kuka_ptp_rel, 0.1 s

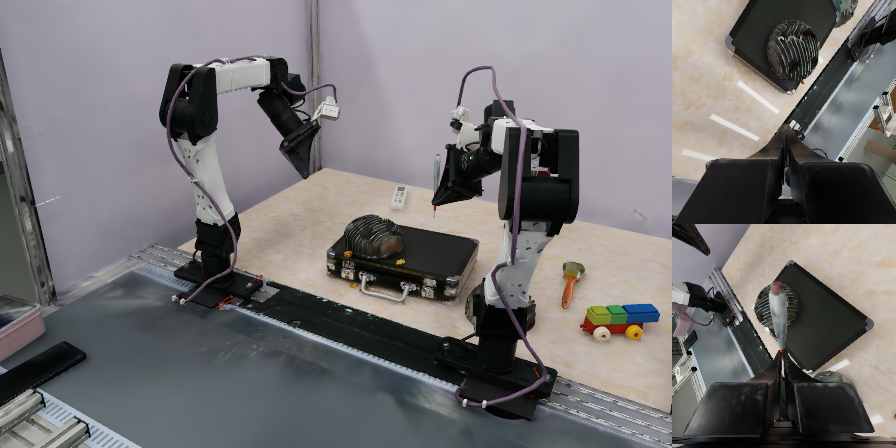R joints 23 65 55 -37 -36 -3, 223 -105 217, 29 77 -56, 72 -56 -41, 4. L joints -3 78 76 -79 41 36, 215 204 221, 9 -66 -74, -69 -58 43, 0. Camera -836 -459 670, 79 44 -42, 49 -87 0

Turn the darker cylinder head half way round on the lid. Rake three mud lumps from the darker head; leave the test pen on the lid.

R: PTP_REL {A1 0.25, A2 1.29, A3 1.14, A4 -1.57, A5 1.70, A6 0.87}
R: GRIP(0.0)
L: PTP_REL {A1 2.61, A2 -0.46, A3 0.70, A4 -1.85, A5 -0.71, A6 0.68}
